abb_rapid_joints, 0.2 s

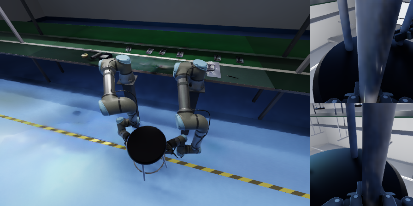R joints 100 -211 -57 119 40 160, -532 -75 469, -69 65 32, -66 -75 8, 21. L joints 113 -193 -97 -40 245 14, -501 125 471, -55 -72 43, 79 -61 0, 21. Camera -1021 -153 1481, 70 14 -70, 18 -98 -2
T_ROB_R: MoveAbsJ [100.3,-210.6,-57.0,119.3,40.1,159.5], vmax, fine, tool0;
T_ROB_R: g_MoveTo 21.1;
T_ROB_L: MoveAbsJ [113.0,-193.2,-97.1,-39.7,244.7,13.8], vmax, fine, tool0;
T_ROB_L: g_MoveTo 21.0;

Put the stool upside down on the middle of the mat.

T_ROB_R: MoveAbsJ [100.1,-207.4,-62.5,119.2,41.0,160.7], vmax, fine, tool0;
T_ROB_R: g_MoveTo 4.6;
T_ROB_L: MoveAbsJ [112.5,-190.0,-99.8,-40.6,243.8,15.6], vmax, fine, tool0;
T_ROB_L: g_MoveTo 5.5;
